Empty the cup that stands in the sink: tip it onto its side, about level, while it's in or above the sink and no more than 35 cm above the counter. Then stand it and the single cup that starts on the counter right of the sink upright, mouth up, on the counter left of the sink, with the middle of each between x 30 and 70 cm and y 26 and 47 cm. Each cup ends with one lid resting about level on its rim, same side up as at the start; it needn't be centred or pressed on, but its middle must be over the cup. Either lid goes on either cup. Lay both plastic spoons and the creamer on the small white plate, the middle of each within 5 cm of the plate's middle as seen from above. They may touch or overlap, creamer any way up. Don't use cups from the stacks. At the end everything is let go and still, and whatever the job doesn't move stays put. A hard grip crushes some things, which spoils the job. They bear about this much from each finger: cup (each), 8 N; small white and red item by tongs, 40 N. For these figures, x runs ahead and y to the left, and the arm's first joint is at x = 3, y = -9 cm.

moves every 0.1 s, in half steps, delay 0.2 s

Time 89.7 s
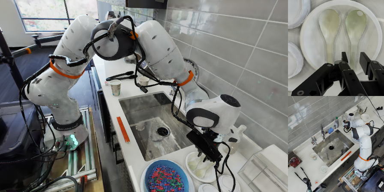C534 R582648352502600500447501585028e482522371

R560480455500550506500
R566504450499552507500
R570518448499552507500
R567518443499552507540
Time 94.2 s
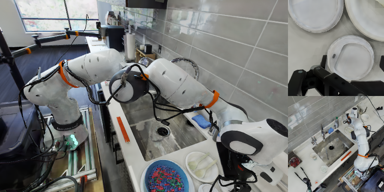C534 R602657326497600500520501598089e495557362

R514518497500502494500
R514518497500500494500
R513520496501500493500
R513516496501500493500
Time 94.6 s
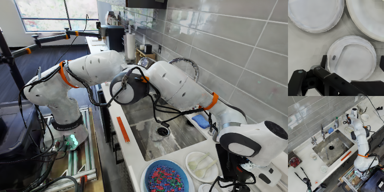C534 R602659326497600500520501598089e495558362

R513510496501500493500
R514506497501500493500
R513502498501500493500
R513502498
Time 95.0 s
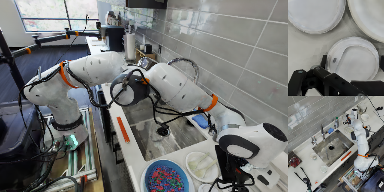C534 R602661326497600500521501598089e495559362

R513502498
R508504500
R504504501
hold
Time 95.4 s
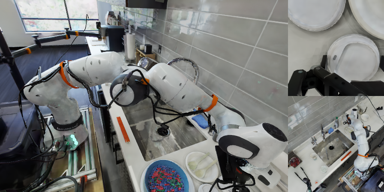C534 R604661326499600500521500598089e495559362

hold
hold
R497500500499498501472
R497498500499498501472
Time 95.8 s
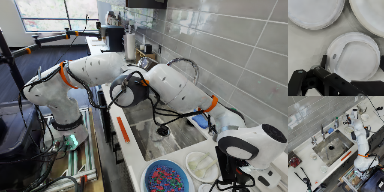C534 R604661326500600500521500598089e495560362

R497500500499498501475
R493504501500500503480
R494502500500500503480
R494502500500500503480
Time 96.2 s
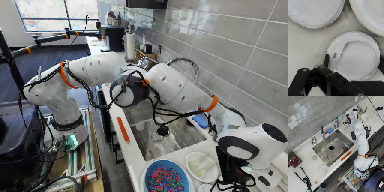C534 R605661326501600500521500598081e495559362

R494502500
R494502500
R494502500
R494502500
R494486506
R493468510
R493448516
R493426521
R493410524
R489400526
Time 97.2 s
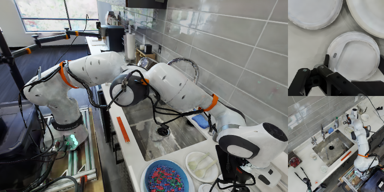C534 R605659327500600501520499598081e495557362

R486420517
R485444507
R486466500
R487478496
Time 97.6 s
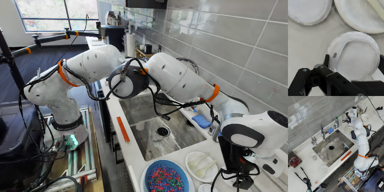C534 R605649331500600502519498598081e494552364

R489482494
R491480494
R494478497
R496482499
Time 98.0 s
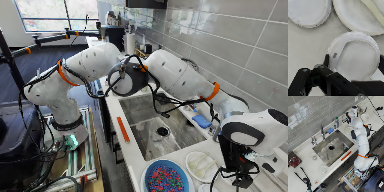C534 R604649331499600502520498598081e494549364

R499490501
R500498500
R501504499
R503506497
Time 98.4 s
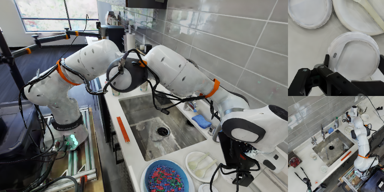C534 R603645331499600501521500598081e493547365

R504506496
R507504496
R508502497
R507502499
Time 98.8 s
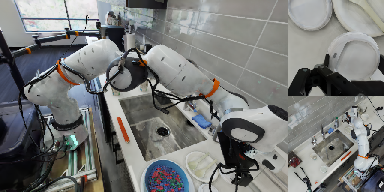C534 R602646331499600500521500598081e493547365

R507502499
R504502499
R504502499
R483498520500484500490
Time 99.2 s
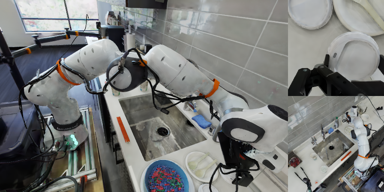C534 R603646330499600500521500598081e493546366

R462492541500468500490
R460490544500468500490
R440480562501462501490
R427470569504456501490
R433472557504462501490
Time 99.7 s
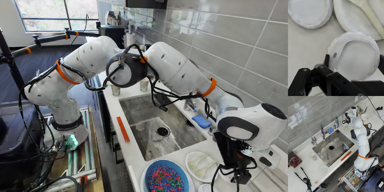C534 R601647334500600498508502600081e491541368

R423470562504458501490
R417470565503454503490
R427476555503462503490
R423474562501460501490
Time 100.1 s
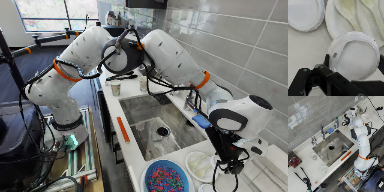C534 R594644342500600499488501599081e487532371

R420472565503454500490
R429476553503462500490
R424474557503458500490
R422472560503454500490
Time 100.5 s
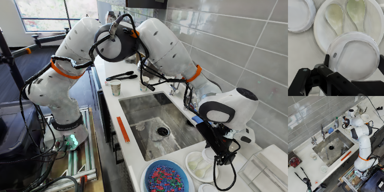C534 R586642350500600499469501595081e482523373

R433476549501462501490
R429472556501460501490
R424472560500456500490
R436476549501462499490
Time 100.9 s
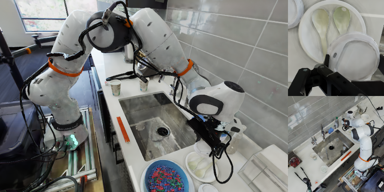C534 R579640358499600499452500588081e477516375

R430474555501460499490
R424472557503454500490
R435474546501462499490
R431472550501460499490
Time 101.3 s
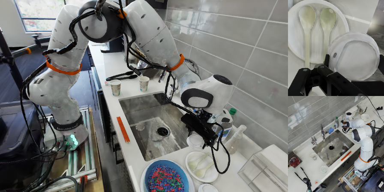C534 R571638366499600500435500576080e471510377

R427472555501456499490
R437476545500462500490
R434474550500460500490
R430472555501454499490
